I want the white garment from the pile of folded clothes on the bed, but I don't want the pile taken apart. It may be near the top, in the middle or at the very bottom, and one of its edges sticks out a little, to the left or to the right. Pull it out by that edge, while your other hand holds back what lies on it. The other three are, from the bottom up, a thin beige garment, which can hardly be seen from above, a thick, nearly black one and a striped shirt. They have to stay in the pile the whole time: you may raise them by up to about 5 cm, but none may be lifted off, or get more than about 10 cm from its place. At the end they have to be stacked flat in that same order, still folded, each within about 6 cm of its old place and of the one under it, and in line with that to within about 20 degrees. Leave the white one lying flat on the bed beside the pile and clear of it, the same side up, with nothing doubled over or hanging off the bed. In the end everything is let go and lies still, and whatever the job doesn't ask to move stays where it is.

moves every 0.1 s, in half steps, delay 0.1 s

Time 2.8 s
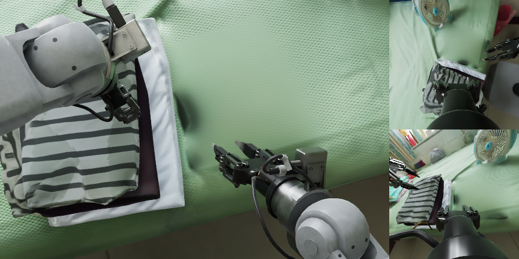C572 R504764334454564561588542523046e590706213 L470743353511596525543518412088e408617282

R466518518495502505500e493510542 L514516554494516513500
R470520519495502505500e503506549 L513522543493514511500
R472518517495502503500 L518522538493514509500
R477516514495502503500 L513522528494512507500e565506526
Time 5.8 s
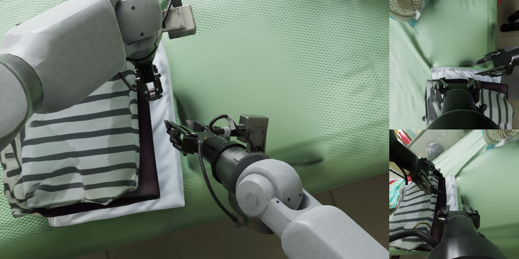C572 R486780349452565559586548517046e581711239 L476770367504599514524512404088e438638295

R489514509 L499526502
R490510508 L498522499
R492508506 L500514500e493524496
R492506506e502498515 L504512501e493522496
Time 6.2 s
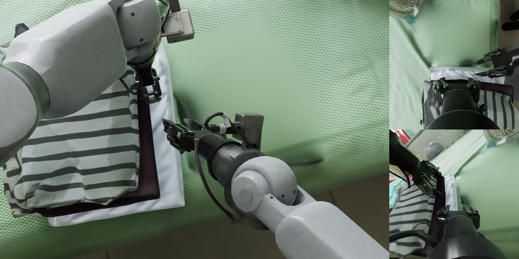C572 R485782350452565558586548517046e580711241 L475774367503599514523513403088e438642295

R494506507e503496518 L502512501
R496506507 L500514500
R496508505 L500514500
R497504503 L502510501
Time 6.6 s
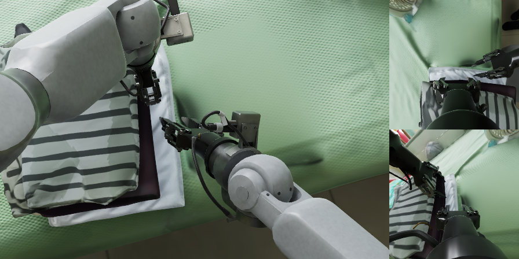C572 R484783351452565558586548517046e579711243 L475776367504599514524512404088e438645294

R496502501499500502460 L500504500
R498500499499500502460
R502502501500502500465
R499504498500500500481
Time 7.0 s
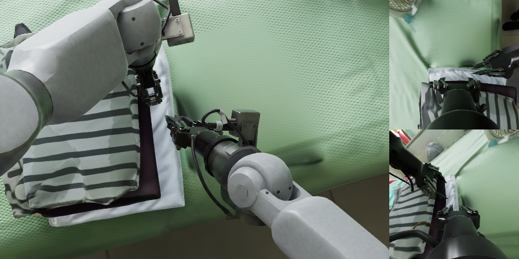C572 R484783352452565559586548517010e579711243 L475777367504599514524512404088e439646294

R495504495500500500491
R497502495498500499492
R497502495498500499492e505498505
R497500495
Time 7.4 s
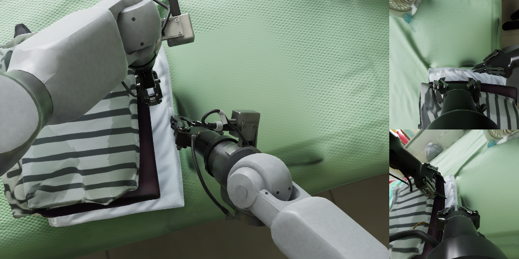C572 R484783352452565559586548516010e579711243 L475777367504599514524512404088e439646294

R497500497
hold
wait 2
R510500503
R523500508
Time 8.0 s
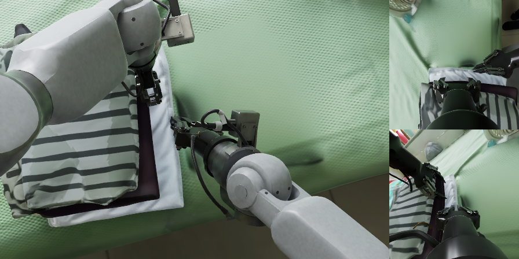C572 R484783352451565558586549517010e580710244 L475777367504599514523512404088e439646294

R541500517
R557500526
R575500537
R585500546503504497492
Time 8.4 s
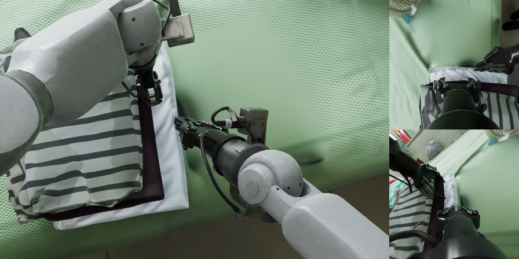C572 R488783352449565556584550518010e583709245 L476777367504599514523512404088e439646294

R565500541503506497492
R563500542504508495492
R565498543504508495492
R570498546504508495492
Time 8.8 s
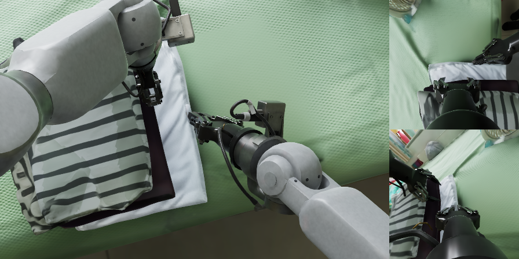C572 R494783355448565556584551519010e587707246 L476777367504599514523512404088e439646294

R564500545504508495492
R559498543504508495492
R555496540504508495492
R559496541504508495492
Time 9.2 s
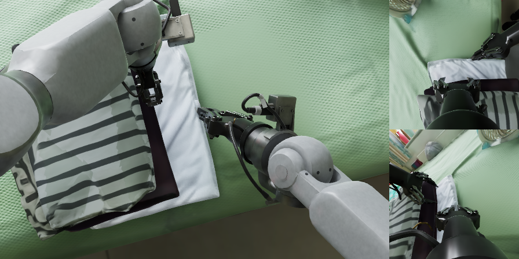C572 R497783357448565555584551519010e589707247 L476777367504599514523512404088e439646294

R557498541505508495492
R555498540505508495492
R557498541504508495492
R555496540504508493492
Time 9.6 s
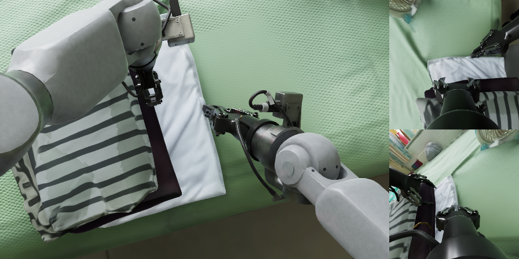C572 R500784358448565555584551519010e590706247 L476777367504599514523512404088e439646294

R550496539504508493492
R545498533504508495491
R543498533505508495491
R543496533505508495491
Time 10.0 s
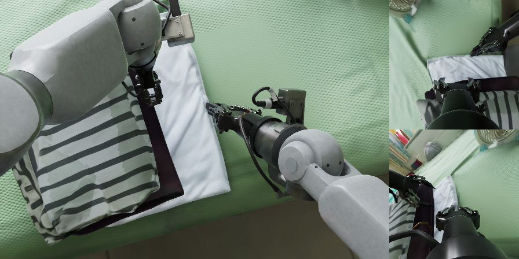C572 R500783359448565555584551519010e590706248 L475777367504599514523512404088e439646294

R543496531504508495491
R543498531504508495491
R543496531504508495491
R541496530504508495491
R541496530504508495491
R541496530504508495491
R541496530504508495491
R541496530506508493491
R541496530506508493491
R541498530504508495491
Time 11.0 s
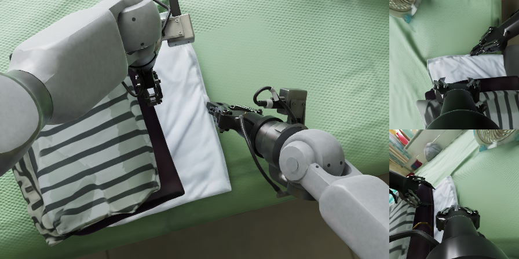C572 R501783359448565556584551519010e590706248 L475777367504599514523512404088e439646294

R540498530504508495491
R540498530504508495491
R540498530504508495491
R540498530504508495491
R540498530504508495491
R540498530504508495491
R540498530504508495491
R540498530504508495491
R500500500500500500491
hold
R505498504
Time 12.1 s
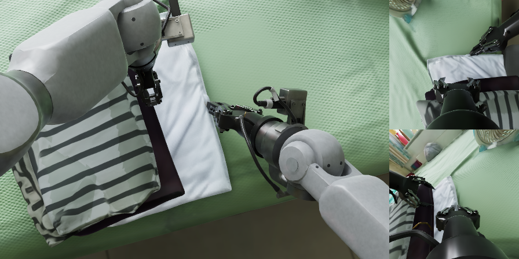C572 R501784359448565555584551519010e590706248 L475777367504599514523512404088e439646294

R506498508
R508498508
R508498508
R508498508
